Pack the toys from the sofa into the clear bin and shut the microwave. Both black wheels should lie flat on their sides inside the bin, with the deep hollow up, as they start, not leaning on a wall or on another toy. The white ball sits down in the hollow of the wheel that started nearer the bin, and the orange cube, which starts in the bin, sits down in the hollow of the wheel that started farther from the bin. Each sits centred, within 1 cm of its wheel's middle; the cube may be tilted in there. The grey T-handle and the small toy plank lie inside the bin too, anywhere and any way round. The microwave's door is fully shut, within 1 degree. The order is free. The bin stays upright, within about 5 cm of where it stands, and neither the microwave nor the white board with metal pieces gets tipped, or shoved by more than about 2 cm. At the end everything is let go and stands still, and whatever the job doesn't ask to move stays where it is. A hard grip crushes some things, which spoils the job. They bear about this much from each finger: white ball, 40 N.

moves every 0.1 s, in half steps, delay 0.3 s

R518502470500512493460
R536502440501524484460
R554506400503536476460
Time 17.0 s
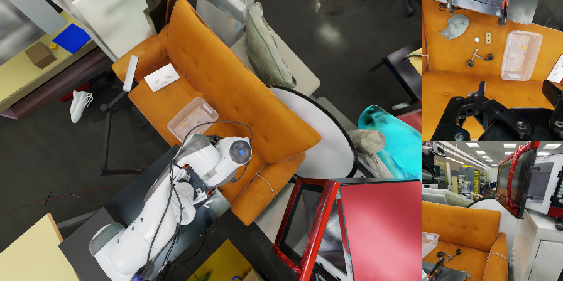C580 R507710276487598517420479557086e430651182

R559508384502542472460
R567510378501544470460
R567510381502544469460
R569508379501544470460
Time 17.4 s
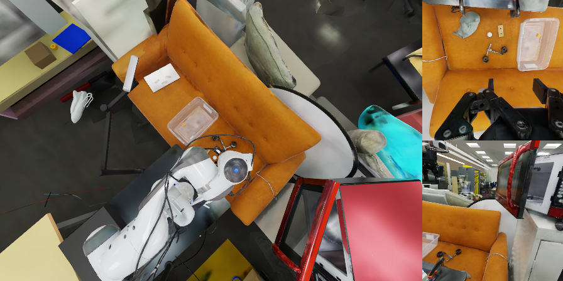C580 R514709265499598518429486569063e422655179

R569510377501544470468
R571508380500542473478
R575508382500540473488
R582506387502542472500
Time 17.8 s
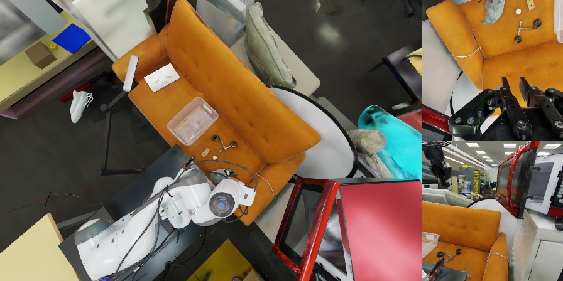C580 R531711236530594514459499591017e403666181

R590506392501544470500
R601508401499548468500
R608506408499552468500
R597504433499544471500
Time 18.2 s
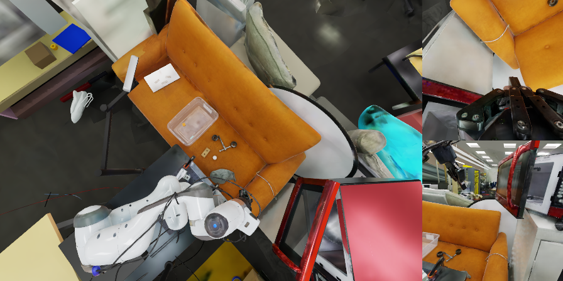C580 R547712212551586502490503599000e398667192

R579502453498536477500
R540496481501520487500
R511498492498506497500
R497496502
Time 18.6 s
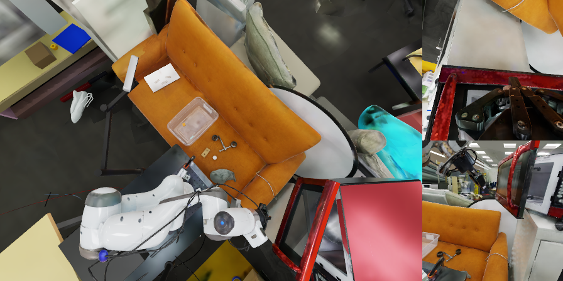C580 R566713195565575485521501598000e408655207

R496498501
hold
hold
hold
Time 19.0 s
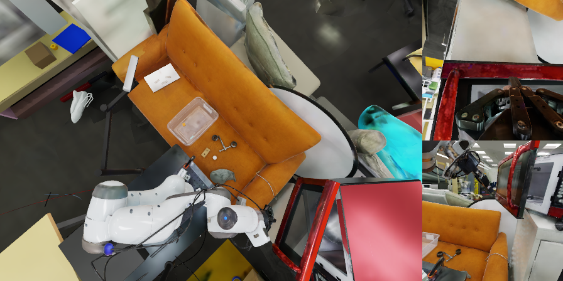C580 R571712193567571479530500595000e414651212

hold
R525498487500494500500
R551498471500490500500
R575498461502488499500
R579498463502486499500
R566496472500488500500
R556496475501490502500
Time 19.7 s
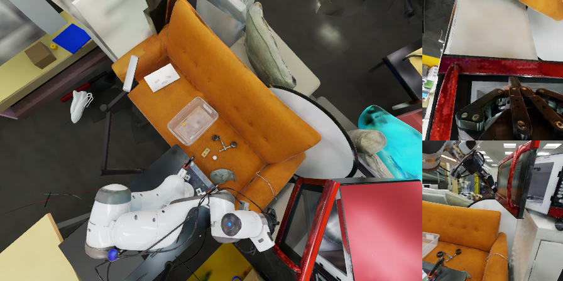C580 R577712189568571481525501597000e420649209

R553498482500492500500
R556500479502492499500
R558502478502492499500
R559500480502490499500
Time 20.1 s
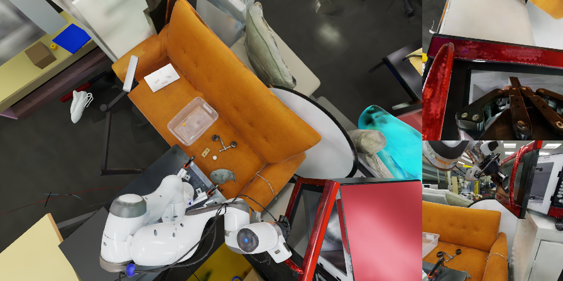C580 R589712183569571487518501598000e434644202

R558498481500490500500
R559500482500490500500
R555502488500492500500
R549502489500492500500
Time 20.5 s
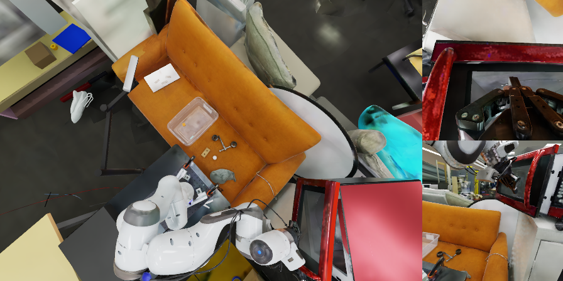C580 R600712179570571492511500599000e445643198

R535500494
R532498497
R522498499
R507500500
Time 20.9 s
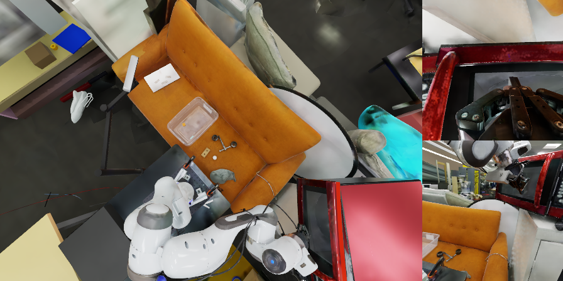C580 R609712177570571496505500600000e455643196

hold
hold
hold
R472504498
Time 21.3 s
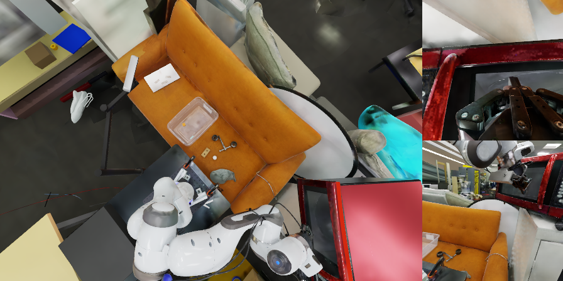C580 R613712176570571496505501600000e458643197

R442510498
R401526507501502502500
R385540518501502504500
R396566547500502517500
R415580563503504528500
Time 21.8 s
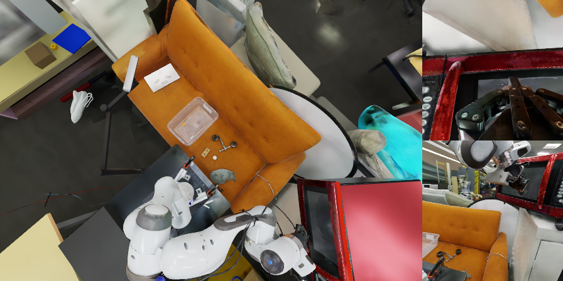C580 R607714176570571496505501600000e454643196

R442588581502504530500
R456588583500504524500
R466594586500504524500
R475594589500504524500
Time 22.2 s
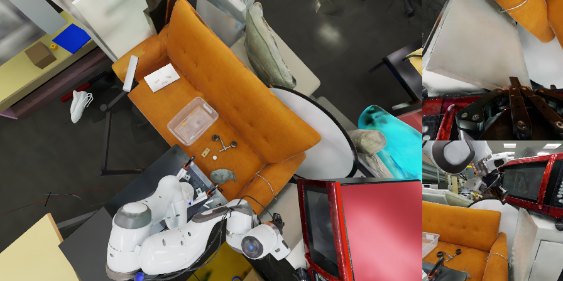C580 R586727185561579497506499600000e437644197

R481590590502504523540
R480592593503506525540
R479594594503504525540
R482592594501504526540
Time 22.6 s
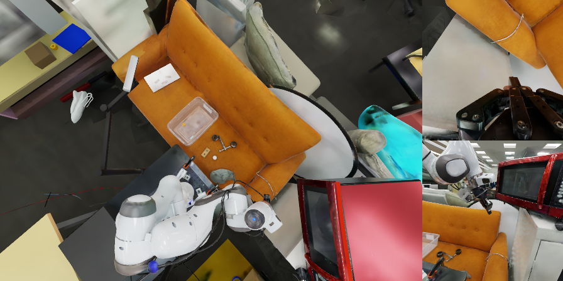C580 R577746204545589497508500600000e443643202

R482594594501504526540
R483594593501504526540
R484592595503504525540
R482592594504504526535
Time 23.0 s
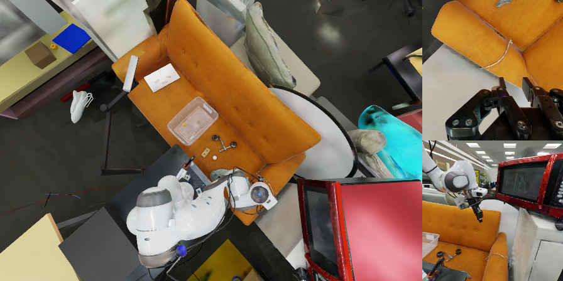C580 R571768226526597497510500599036e460642209

R480592596503504525526
R483594596502504520516
R483594596501502512507
R483594596
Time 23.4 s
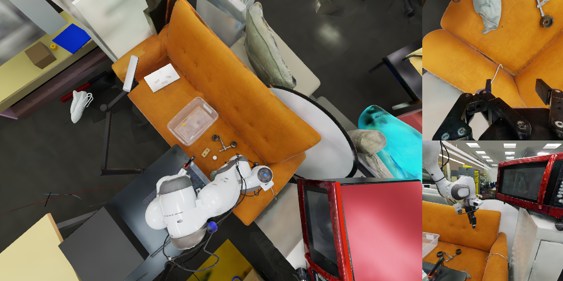C580 R567785243509600499512500599069e476645218

R481596597
R481598597
R485598592
R484598590
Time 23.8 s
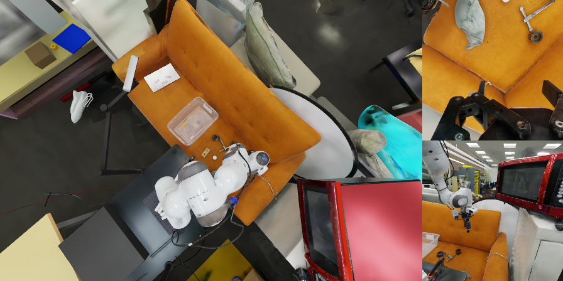C580 R561807266499600499513501599086e493656232

R484604588
R486608587
R489614577
R490616571
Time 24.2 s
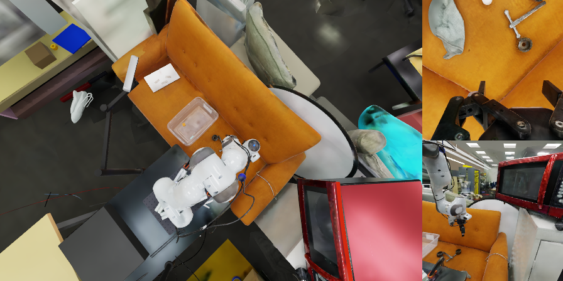C580 R557827285499600499513501599086e503670247

R490622561
R492628557
R496632542
R501630532
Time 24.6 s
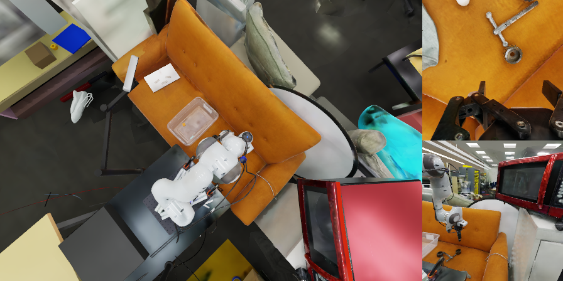C580 R553851300499600499513501599086e508691261

R503606515
R504584509
R503538505
R502512503
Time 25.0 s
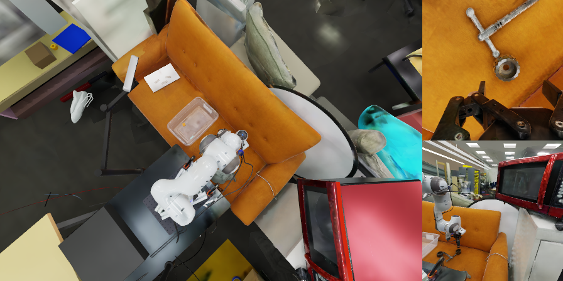C580 R551877308499600499513501599086e510714268

hold
hold
hold
hold
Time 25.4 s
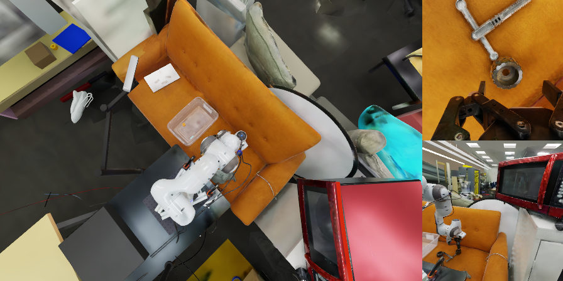C580 R552885309500600499513501599086e510724269

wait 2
R498526497
R494550495
R495558496
R501546502
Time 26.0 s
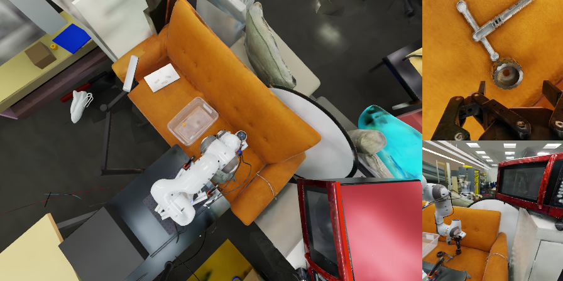C580 R552885308499600499513501599086e510725269

R503524505
R501518502
R500512500500500500460
R501506502500500500460
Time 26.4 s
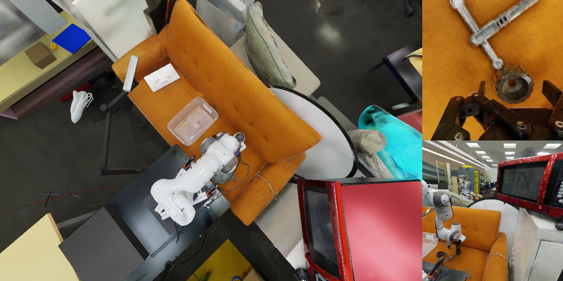C580 R551895307500600499514501599086e510734269

R503500500500500500460
R502498499500500500460
R499500498500500500460
R499500498500500500460
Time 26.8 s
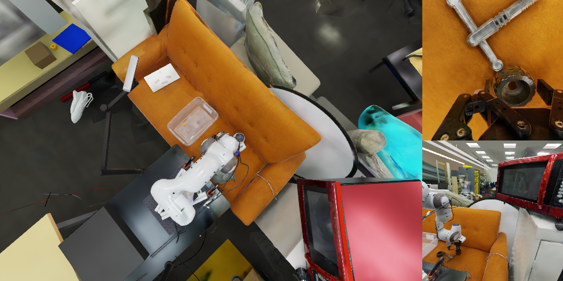C580 R551897308500600500514501599073e509736268

R499500498500500500460
R492468503500500500460
R486438508
R476392517
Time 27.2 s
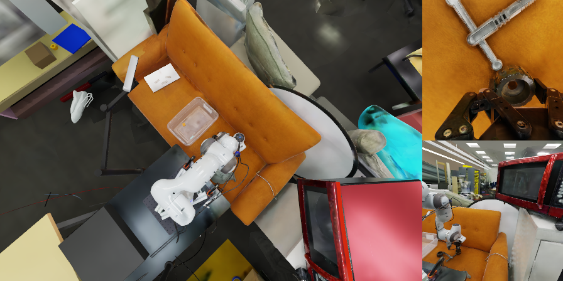C580 R551897308500600500514500599061e509735269

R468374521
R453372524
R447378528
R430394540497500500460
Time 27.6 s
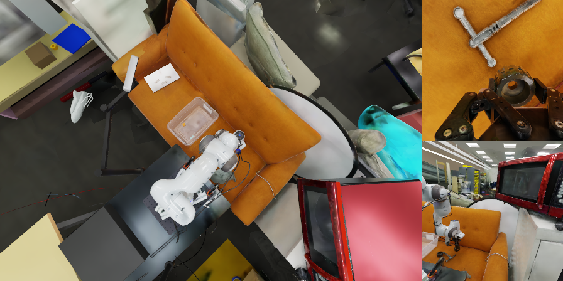C580 R548882310500600500513500599061e508721271

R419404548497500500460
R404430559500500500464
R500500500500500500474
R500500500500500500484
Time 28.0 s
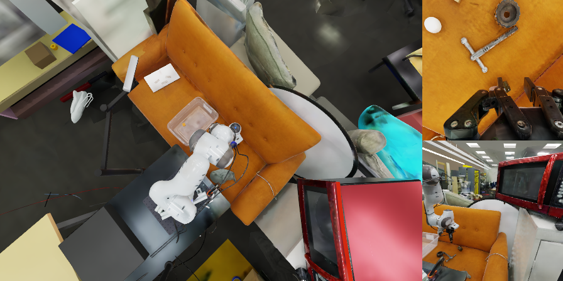C580 R535858318500600500513500599031e499699274

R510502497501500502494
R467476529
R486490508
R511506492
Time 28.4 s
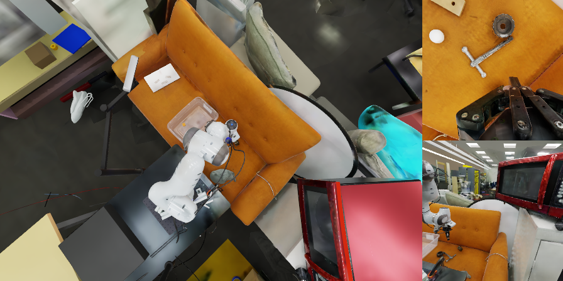C580 R531854321500600500514500599000e494694275

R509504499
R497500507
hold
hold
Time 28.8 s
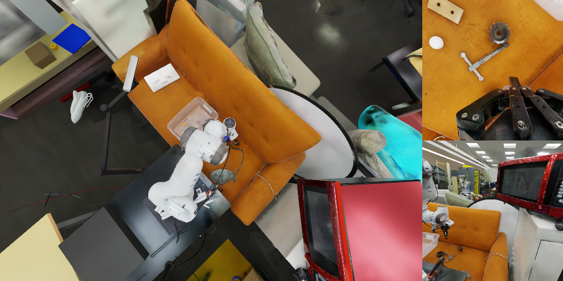C580 R528852323499600499514501599000e492692275

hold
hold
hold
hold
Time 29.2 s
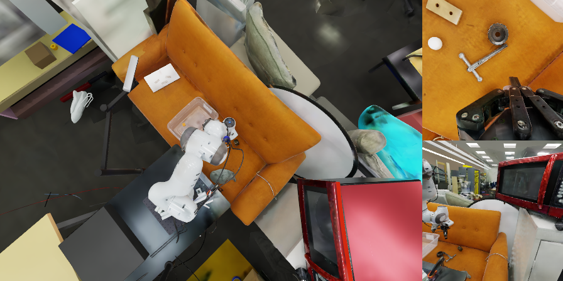C580 R528852323499600500513500599000e492692275

R526514489500500500540
R550526477500500500540
R576540465500500500540
R580542465500500500540
R577542470500498500540
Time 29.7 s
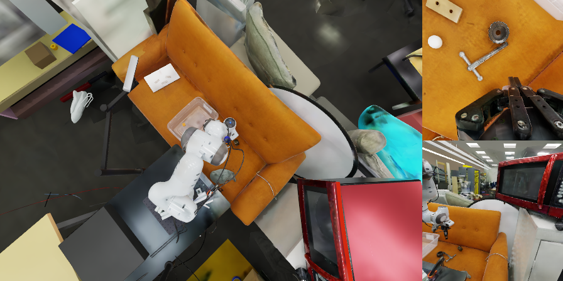C580 R530853322499600500513501599007e493694275

R577542470501498502540
R572538470501500502540
R565534473501500502536
R530516491500500500526
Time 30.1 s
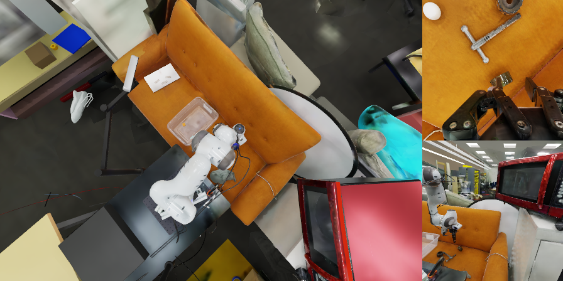C580 R545861315500600499513501599040e502701272

R504504502500500500516
R492496506500498500507
R497496500
R502496496
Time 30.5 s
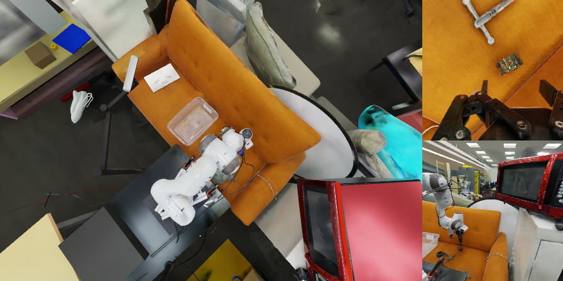C580 R558868309500600500514500599083e510710268

hold
hold
hold
hold
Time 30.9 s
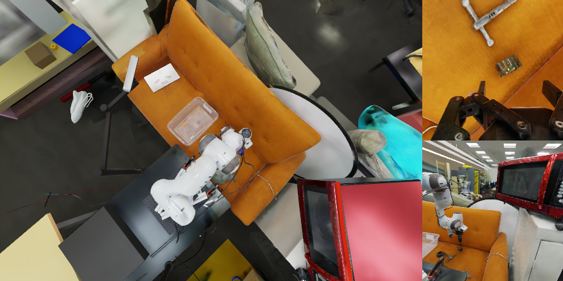C580 R557868310500600500513500599086e509709268

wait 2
R501522504500476503500
R500546507498452504500
R504564509499444506500
R507562507499442506500
R505558507499460506500
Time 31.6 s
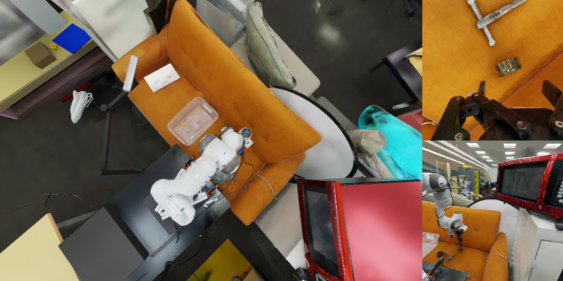C580 R556870310499600499500501600086e510711268

R503560508500478503500
R499562506500490500500
R500558503
R503538500
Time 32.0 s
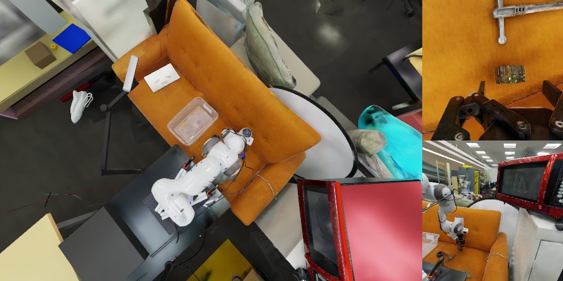C580 R557880310496600497467501595086e513722266

R504526499
R503512500500500500460
R503506500500500500460
R502502499500500500460
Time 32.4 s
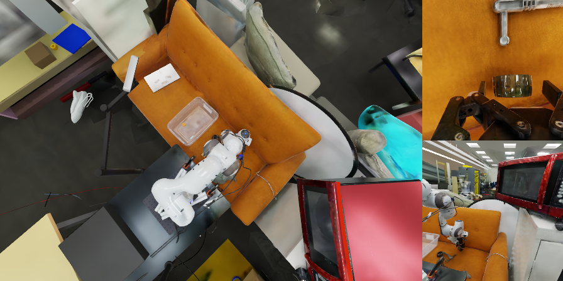C580 R556892311496600498463501593086e513734265

R502502499498500501460
R502502499498500501460
R502502499500500500460
R502502499502500499460
